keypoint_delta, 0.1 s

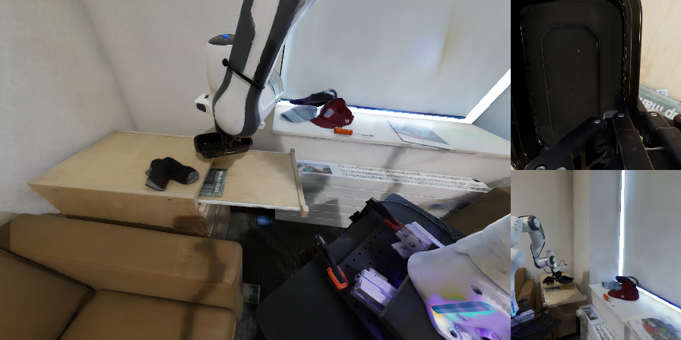R -86 335 508, -8 95 30, 34 31 -89, 12. Camera 409, 4 64 77, 100 -6 0

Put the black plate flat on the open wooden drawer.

R538492479505501494495495514
